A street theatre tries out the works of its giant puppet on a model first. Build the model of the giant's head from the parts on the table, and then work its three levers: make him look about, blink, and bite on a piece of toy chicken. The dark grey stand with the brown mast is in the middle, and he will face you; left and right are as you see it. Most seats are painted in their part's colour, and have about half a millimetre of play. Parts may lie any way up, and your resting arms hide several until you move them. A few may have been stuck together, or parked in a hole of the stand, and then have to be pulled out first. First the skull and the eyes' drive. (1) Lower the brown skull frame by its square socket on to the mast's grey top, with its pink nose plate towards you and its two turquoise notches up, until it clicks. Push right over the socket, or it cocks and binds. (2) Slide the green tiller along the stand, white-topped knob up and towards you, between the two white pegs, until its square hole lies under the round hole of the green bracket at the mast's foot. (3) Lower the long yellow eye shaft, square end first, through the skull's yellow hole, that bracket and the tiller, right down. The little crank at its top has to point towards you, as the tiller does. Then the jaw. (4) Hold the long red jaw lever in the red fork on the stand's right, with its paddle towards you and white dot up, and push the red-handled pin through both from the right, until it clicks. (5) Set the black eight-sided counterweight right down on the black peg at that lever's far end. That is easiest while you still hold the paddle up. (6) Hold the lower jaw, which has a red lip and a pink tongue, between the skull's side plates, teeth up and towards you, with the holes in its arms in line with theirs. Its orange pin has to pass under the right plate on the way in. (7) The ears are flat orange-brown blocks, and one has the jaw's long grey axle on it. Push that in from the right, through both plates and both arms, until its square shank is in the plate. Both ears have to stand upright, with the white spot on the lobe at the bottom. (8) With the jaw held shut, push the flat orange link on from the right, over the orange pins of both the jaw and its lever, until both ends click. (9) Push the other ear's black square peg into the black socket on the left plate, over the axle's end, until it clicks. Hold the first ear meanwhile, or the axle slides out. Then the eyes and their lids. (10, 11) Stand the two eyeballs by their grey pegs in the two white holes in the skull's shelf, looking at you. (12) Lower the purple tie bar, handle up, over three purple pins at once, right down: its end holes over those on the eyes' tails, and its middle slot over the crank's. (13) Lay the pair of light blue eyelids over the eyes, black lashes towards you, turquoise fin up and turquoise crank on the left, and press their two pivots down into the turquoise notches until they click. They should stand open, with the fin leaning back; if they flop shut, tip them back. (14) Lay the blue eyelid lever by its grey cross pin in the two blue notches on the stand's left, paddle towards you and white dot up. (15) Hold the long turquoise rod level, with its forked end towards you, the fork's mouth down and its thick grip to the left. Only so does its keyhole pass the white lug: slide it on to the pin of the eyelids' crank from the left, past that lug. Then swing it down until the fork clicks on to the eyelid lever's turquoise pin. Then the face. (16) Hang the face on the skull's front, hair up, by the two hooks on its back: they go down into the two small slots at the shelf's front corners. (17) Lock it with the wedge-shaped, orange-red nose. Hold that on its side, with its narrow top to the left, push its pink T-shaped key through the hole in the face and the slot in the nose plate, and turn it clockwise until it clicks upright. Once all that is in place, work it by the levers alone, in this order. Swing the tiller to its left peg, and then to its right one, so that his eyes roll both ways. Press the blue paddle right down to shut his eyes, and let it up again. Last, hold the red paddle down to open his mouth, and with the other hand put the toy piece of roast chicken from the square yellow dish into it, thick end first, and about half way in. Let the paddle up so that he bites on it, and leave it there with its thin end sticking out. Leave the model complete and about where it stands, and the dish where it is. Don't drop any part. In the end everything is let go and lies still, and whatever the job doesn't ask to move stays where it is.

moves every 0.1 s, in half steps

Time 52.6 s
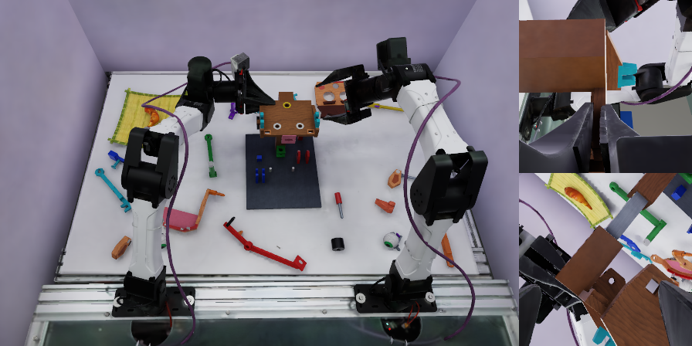C561 R539683408441570539525562426081 L507680405600501501501400500008

L497524499
L497520499
L499516498
L499514498
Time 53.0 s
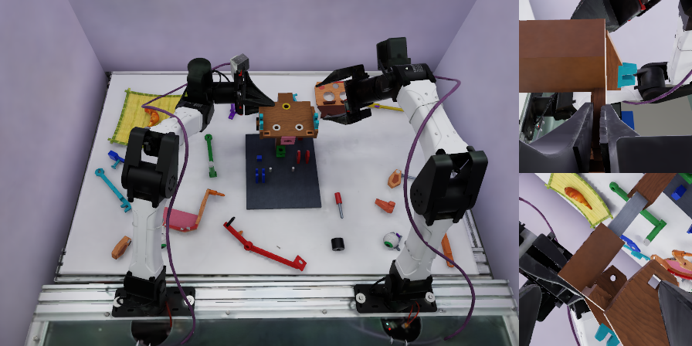C561 R539683408441570539525562426081 L507681405600500501500400499008

L499514498
L499514498
L500514500
L502508499
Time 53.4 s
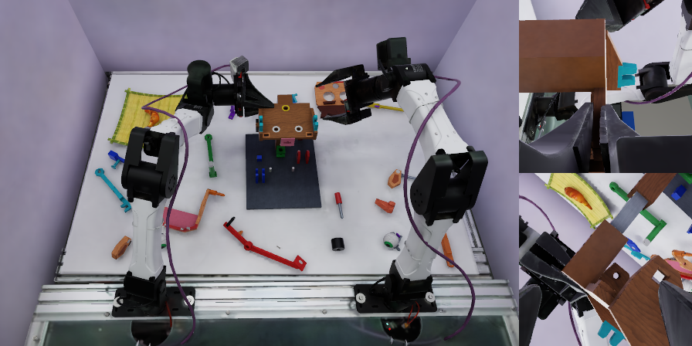C561 R539683408441570539525562426081 L507683405600500502500400499008

hold
hold
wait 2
L500504500
L500510500
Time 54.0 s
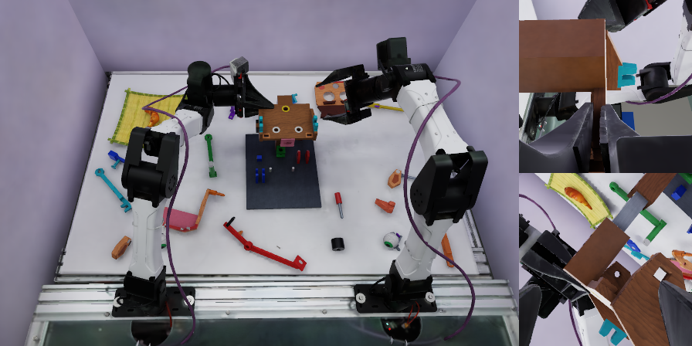C561 R539683408441570539525562426081 L507683405600500502500400499008

L500514500
L501518502
L501522502
L501518502
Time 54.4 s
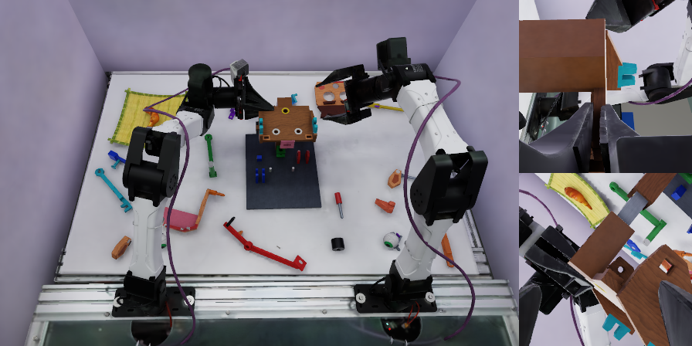C561 R539683408441570539525562426081 L507686405600501502501400500008

L500516500
L500514500
L500510500
L500506500
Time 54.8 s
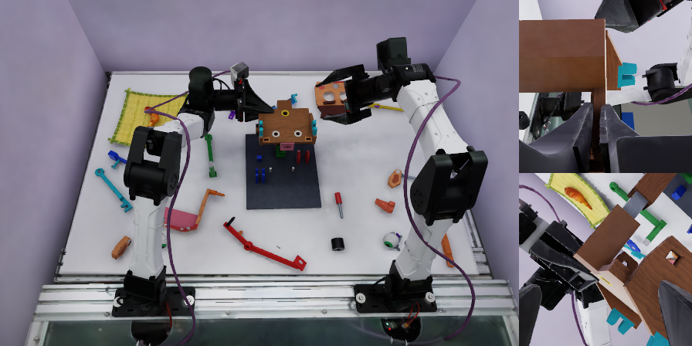C561 R539683408441570539525562426081 L507688405600501502501400500008

hold
hold
hold
L500504500
L500510500
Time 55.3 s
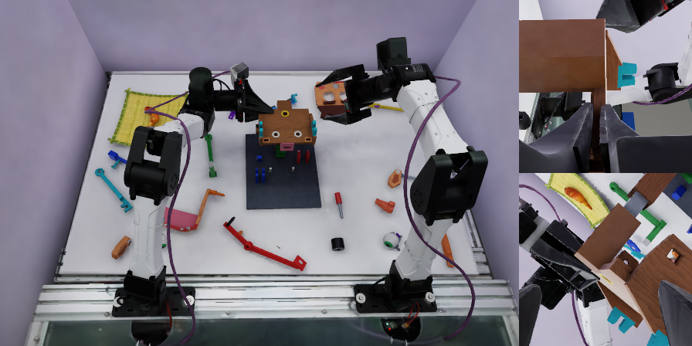C561 R539683408441570539525562426081 L507689405600500502500400500008

L500512500
L500516500502502499493
L500518500
L500516500
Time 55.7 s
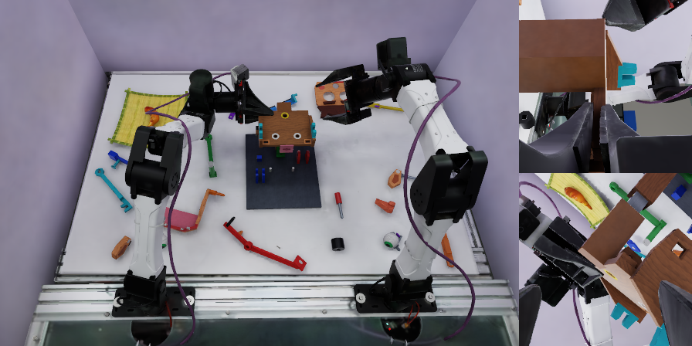C561 R539683408441570539525562426081 L507690405600500501500400499008

L500518500
L500524500
L500528500
L500534500
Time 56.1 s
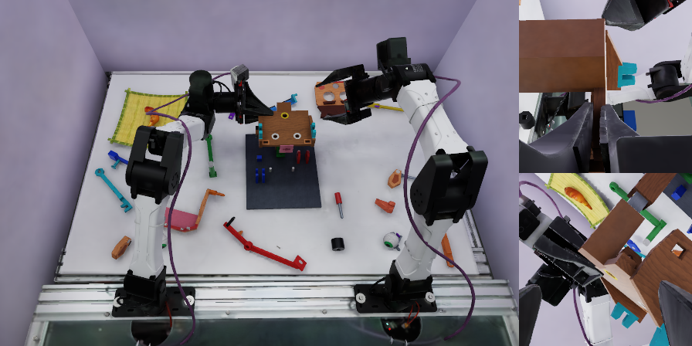C561 R539683408441570539525562426081 L507690405600499501499400499008

L501538502
L501542502
L500500500500500500493
hold
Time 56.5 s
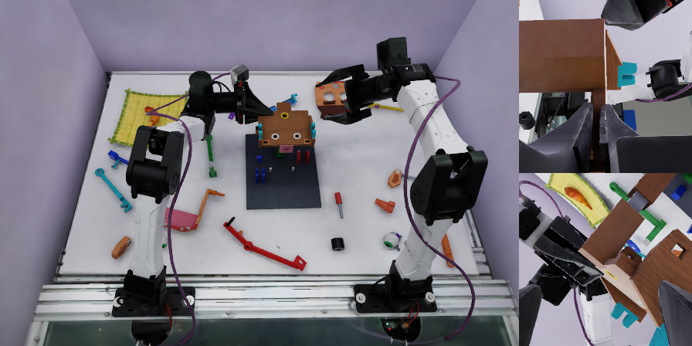C561 R539683408441570539525562426081 L507690405600499501499400498008

hold
hold
L500508500
L500514500
L500516500
L500522500
L500528500497500503493
L500532500
L502538499
L502544499
L500500500500500500493
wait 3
L502506499496500501493
L502510499493500505493
L502516499491500505493
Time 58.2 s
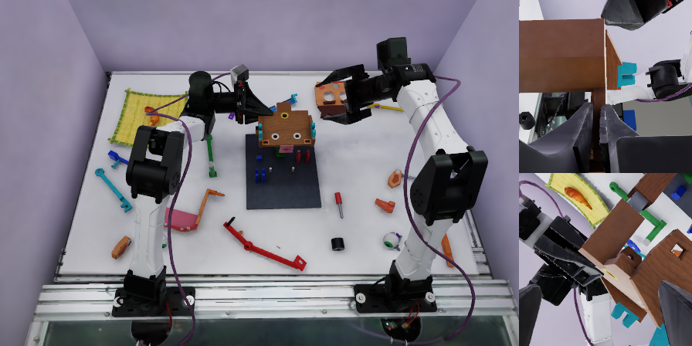C561 R539683408441570539525562426081 L507690405600499501499400498008

L502520499489500506493
L502522499489500506493
L500524500489500504493
L500518500491500503493
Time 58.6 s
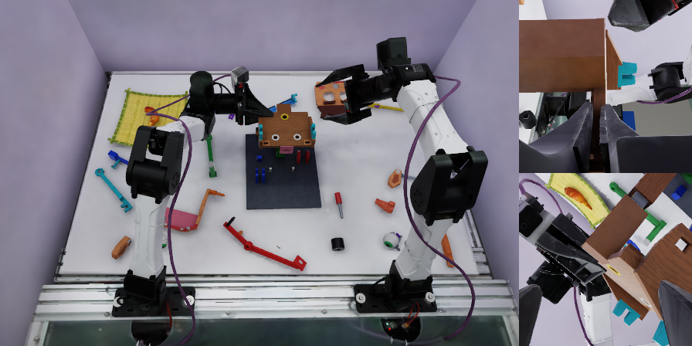C561 R539683408441570539525562426081 L507692405600500501500400500008

L500514500492500503493
L502508499494500502493
L500504500496500501493
L500498500498500501493
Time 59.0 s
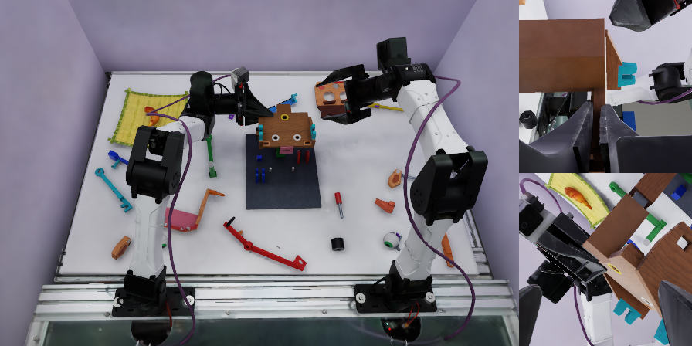C561 R539683408441570539525562426081 L507692405600501502501400500008

L500494500500500500493
L500492500
L500494500
L500494500
L500494500
L500494500
L500494500
L500494500
L500494500
L500494500
L500494500
L500494500
L500494500
L500494500
L500494500
L500494500
L499494498
L499494498
L500494500
L500494500
L500494500
L500494500
L500494500
L500494500
L500494500
L500494500
L500500500
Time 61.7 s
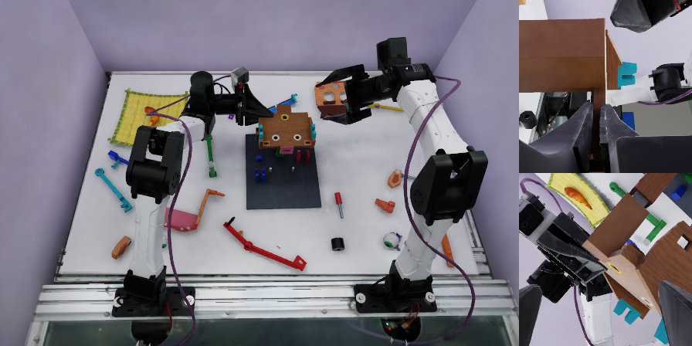C561 R539683408441570539525562426081 L507692405600501502501400500008

L500506500
L502512499
L503518501
L503524501
L503528501501500502493
L502532499
L500530500
L501530502
L501530502
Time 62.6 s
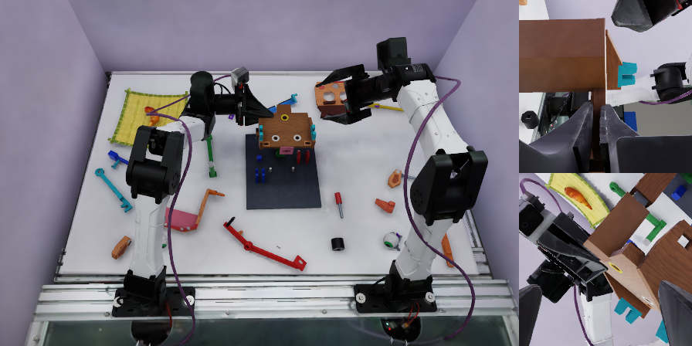C561 R539683408441570539525562426081 L507693405600501502501400499008

L503530501
L503530501
L503530501
L503528501
L501528502
L501526502
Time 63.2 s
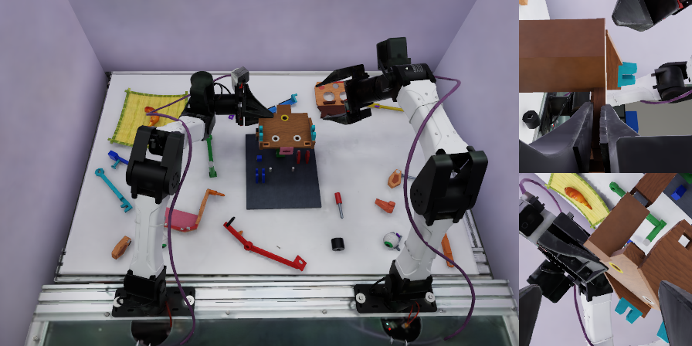C561 R539683408441570539525562426081 L507693405600501501501400499008

L501526502
L501526502
L500500500500500500493
hold
hold
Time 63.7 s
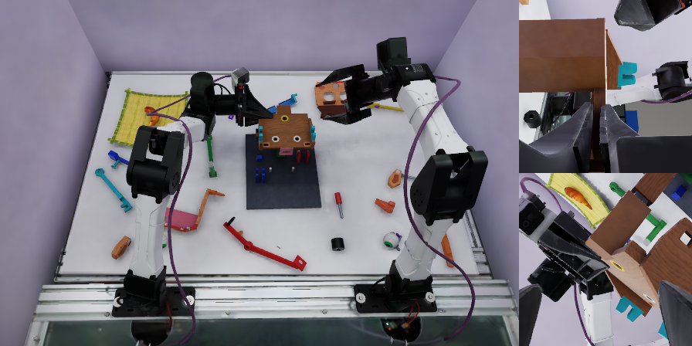C561 R539683408441570539525562426081 L507693405600501501501400499008

hold
L500502500497500499493
L500508500494498500493
L500512500494498500493
L500516500492498501493
L500520500489498500493
L499522498489498500493
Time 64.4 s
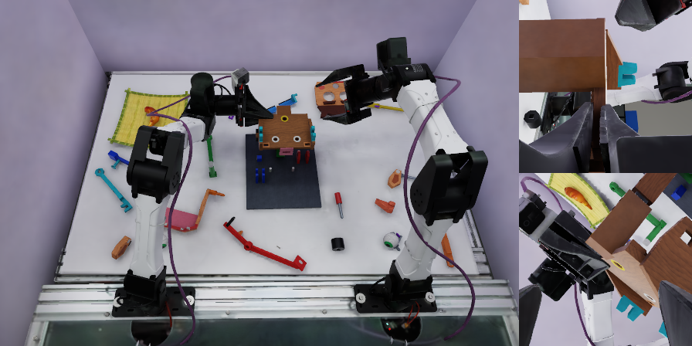C561 R539683408441570539525562426081 L507694405600501501501400499008

L499520498490498501493
L499514498492500501493
L499502498494500500493
L499496498496500499493
L501492497497500499493
L501486497499500498493
L499486498
L499488498
L499488498
L499488498
L499488498
L499488498
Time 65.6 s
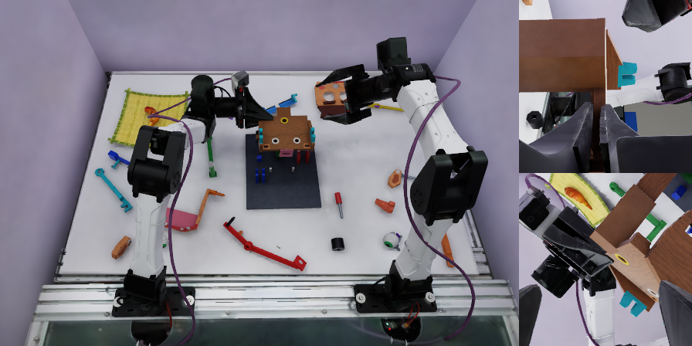C561 R539683408441570539525562426081 L507696405600501502501400500008

L499488498
L500488500
L500488500
L499488498
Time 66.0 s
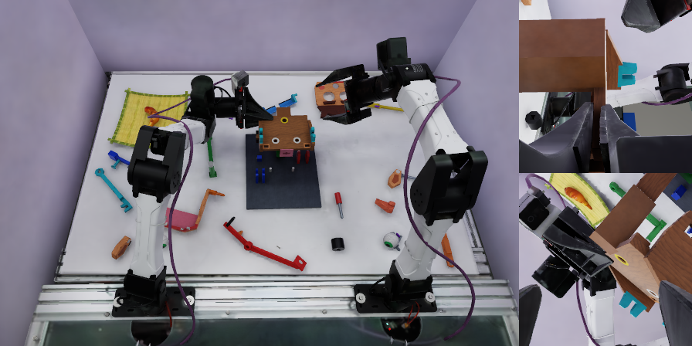C561 R539683408441570539525562426081 L507696405600501502501400500008

L499490498
L500490500
L499490498
L499490498
L500496500
L503500501
L503502501
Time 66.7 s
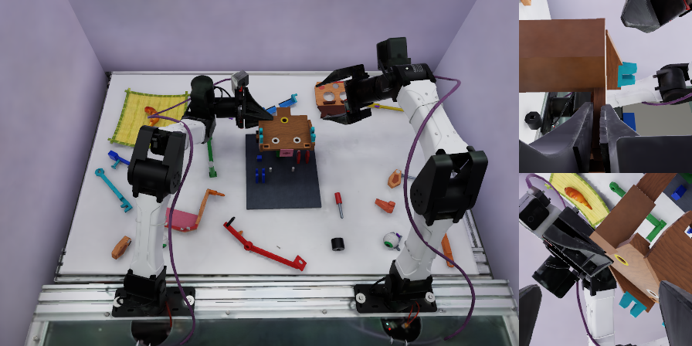C561 R539683408441570539525562426081 L507696405600501502501400500008

hold
L500500500
hold
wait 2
L500502500
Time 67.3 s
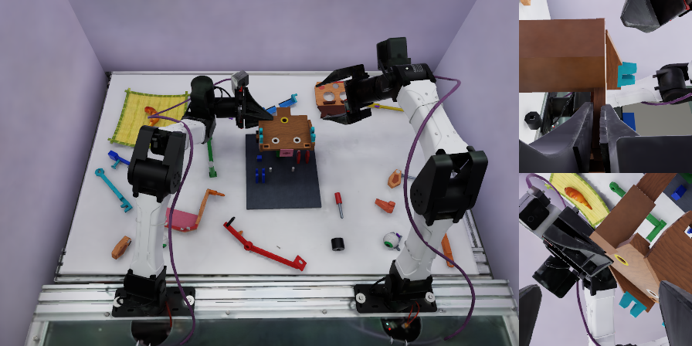C561 R539683408441570539525562426081 L507696405600500502500400500008

hold
L500504500
L500506500
L500508500
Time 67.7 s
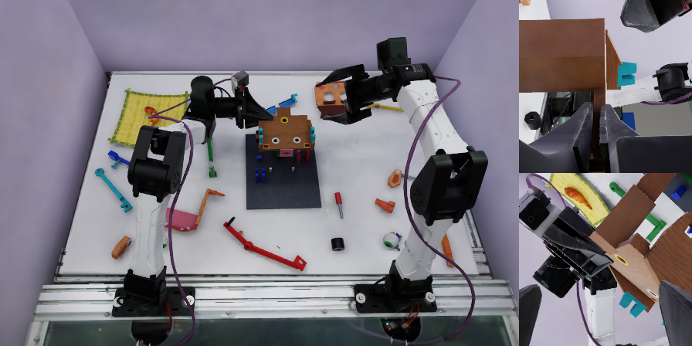C561 R539683408441570539525562426081 L507696405600500502500400500008

L500508500
L500500500
hold
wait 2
L500500500500500500518
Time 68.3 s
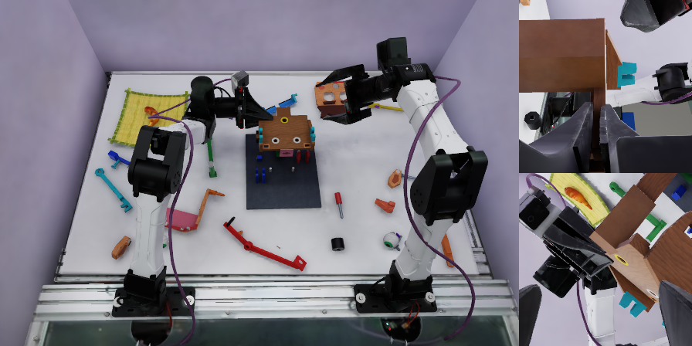C561 R539683408441570539525562426081 L507696405600500502500400500008

L500500500500500500518
L500500500500500500516
hold
hold
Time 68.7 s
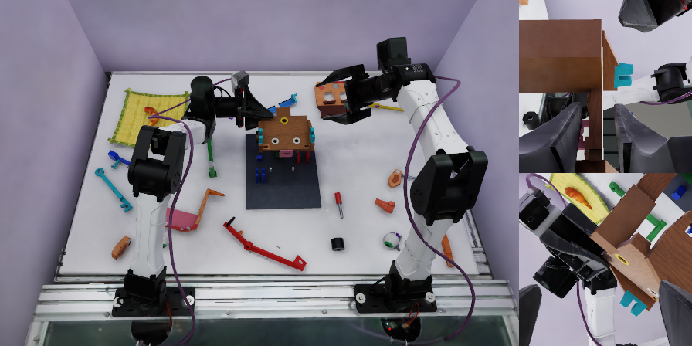C561 R539683408441570539525562426081 L507695405600500502500400501025

hold
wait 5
R492516507492514488460 L479504507498502501500
R486530514483528476460 L458504513498504501500
R457534516480536469460 L439506532494500502500
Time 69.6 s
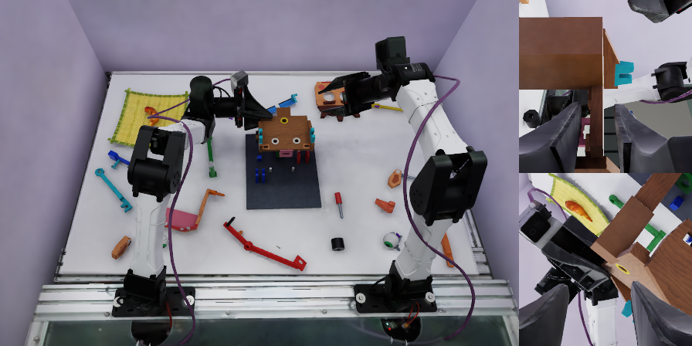C561 R540683409445573541524561424043 L506695405600500502500400501025

R428534513480536467460 L421508552492496503500
R417544511480534469461 L432498552486488503500
R424552508480534469477 L450492539479482506500
R443552506483536470500 L469482520469476509500
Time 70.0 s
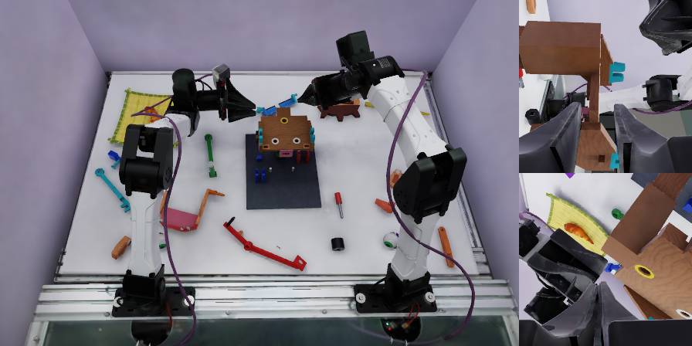C561 R524683410461581544524555420000 L495695412600502508501400507025

R455544504488534472500 L475466513464470511500
R461536499492530477500 L465450498457458517500
R465534498495524480500 L453448487449448525500
R481532500495520485500 L426462461441436536500
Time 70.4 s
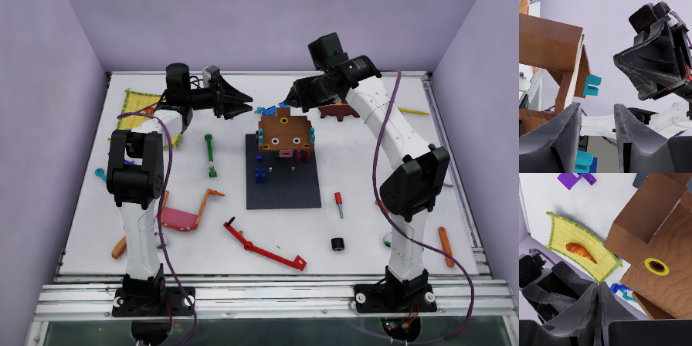C561 R516684409473584547521553418000 L491687411596512525506404526025

R493534505493516487500 L406480438431430546500
R504532505492512490500 L402518416430432553500
R504532505491510493500 L407546406429436557500
R503532503492508494500 L423584409431446557500
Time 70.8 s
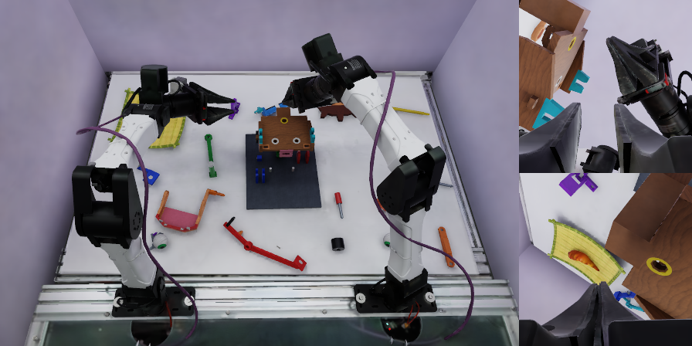C561 R516685409476584548519553417000 L479680400579540547513415551025

R501532504492506494500 L431610414431454557500
R501530502492504494500 L444606433442466546500
R499520498494502496500 L456588443454476538500
R499506496 L471558461470486523500
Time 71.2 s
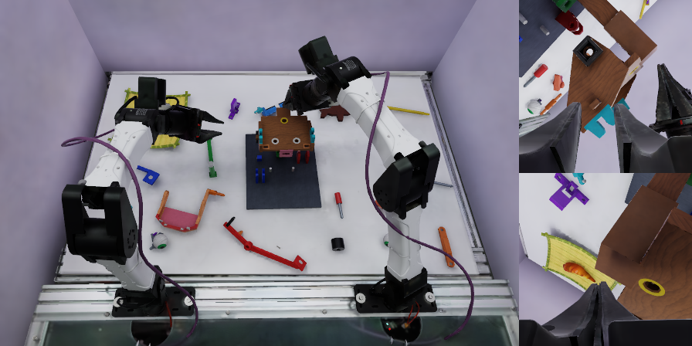C561 R516689410480587545519549415000 L472690393561565546518432572025

R499494496 L482534474482492515500
R497492497 L491518482490496508500
R497492497 L497512486495498504500
R499492498 L500508489
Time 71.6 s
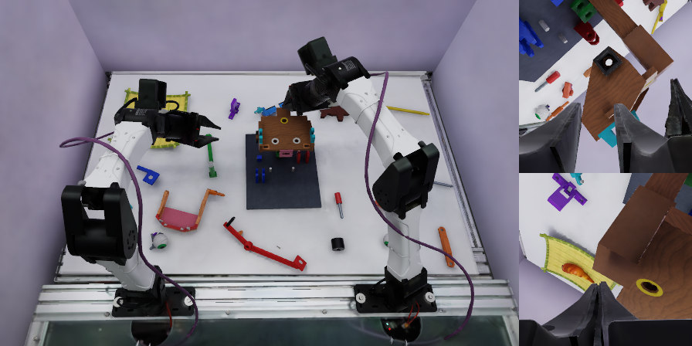C561 R516689410480587545519549415000 L470694390555571543519439576025

R499492498 L501506491
R500492500 L502504493
R500492500 L502504495
R500492500 L503502497
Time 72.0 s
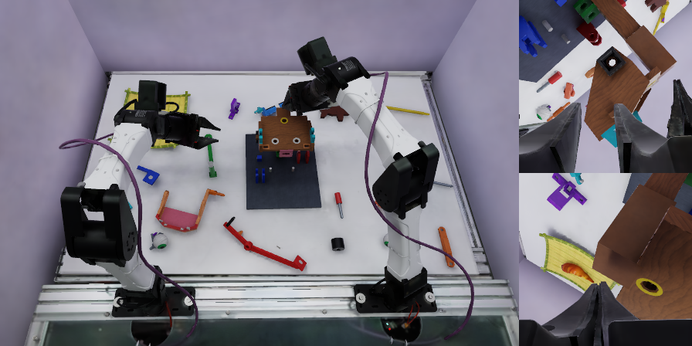C561 R516689410480587545519549415000 L469694390555572543519439577025

R500492500 L503502497
R500492500
R500492500
R500492500
R500492500
R500492500
R500494500
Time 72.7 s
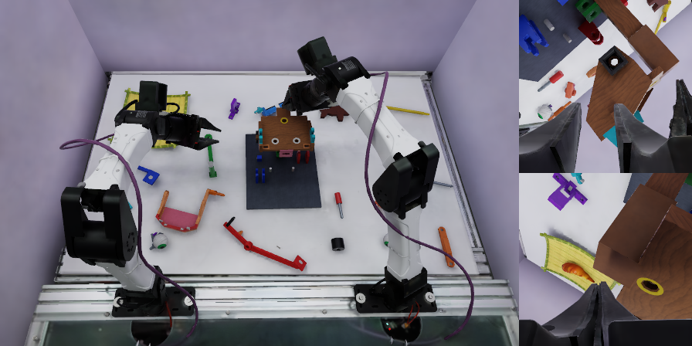C561 R516689410480587545519549415000 L470694389555572543520439577025

R499494498
R501496497
R501496497
hold
hold
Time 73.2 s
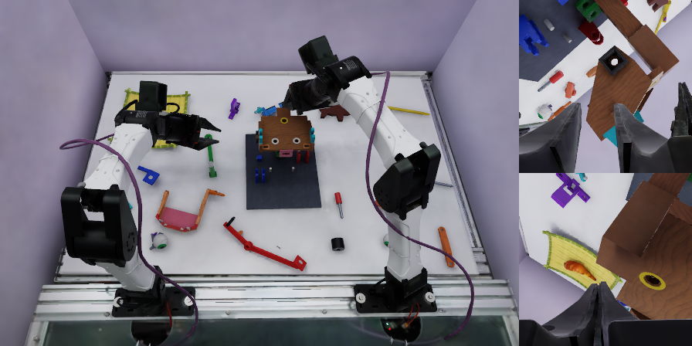C561 R516688410480586546518550415000 L470694389555572543520439577025

R500504500
R500508500
R500508500
R500508500
R497514503
R495518504501500502500
R495524504
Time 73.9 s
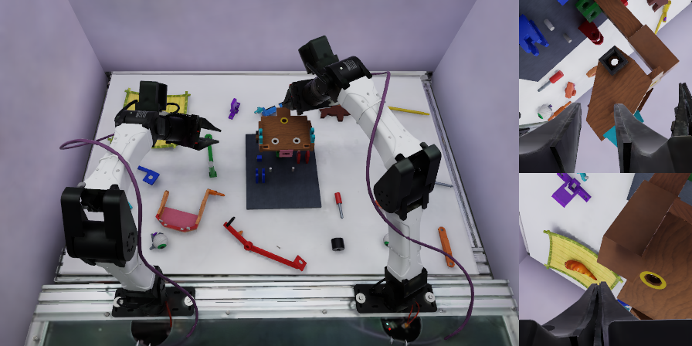C561 R516689410480586546519550415000 L470694389555572543520439577025

R495528504
R495518504
R494512506
R495510504501500504500
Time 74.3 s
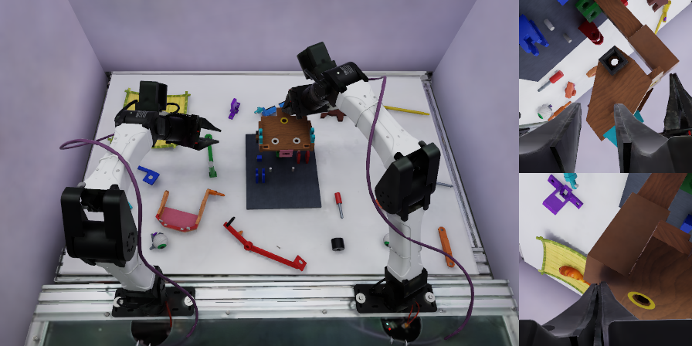C561 R516692410480587545519549415000 L470694389555572543520439577025

R495510504
R496514501
R497520499
R499520496498500501500
